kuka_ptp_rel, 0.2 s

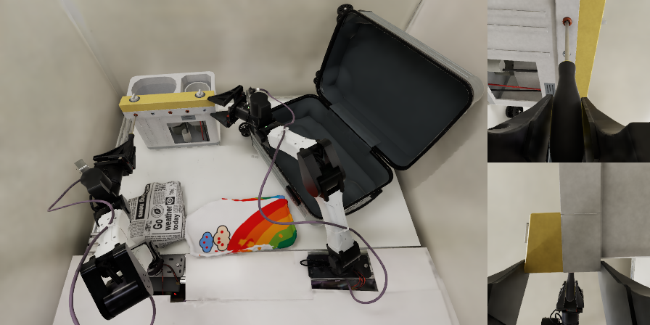R joints 31 129 98 28 -24 91, 499 111 251, 57 82 -4, -4 -2 -100, 70. L joints 30 56 21 30 24 -91, 328 378 244, 99 10 -6, 5 6 100, 27. Camera -174 -17 949, 53 2 -85, 1 -100 -2

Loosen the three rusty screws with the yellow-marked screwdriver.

R: GRIP(29.2)
L: PTP_REL {A1 -0.06, A2 0.82, A3 -0.95, A4 1.47, A5 0.00, A6 -8.39}
L: GRIP(0.0)
